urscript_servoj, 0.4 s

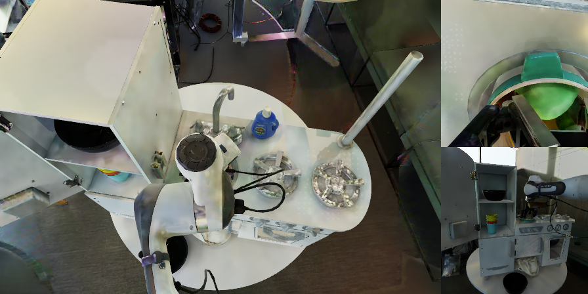R joints -6 32 14 -59 -10 103 11, 764 24 448, 24 -2 -97, 9 100 0, 52. Camera 479 -10 1210, 45 0 -89, 0 -100 0
servoj([-0.1088, 0.5532, 0.2422, -1.0328, -0.1814, 1.8021, 0.1886])
rq_move(106)

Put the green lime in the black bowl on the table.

servoj([-0.1009, 0.5392, 0.2408, -0.9719, -0.1879, 1.7651, 0.1849])
rq_move(222)
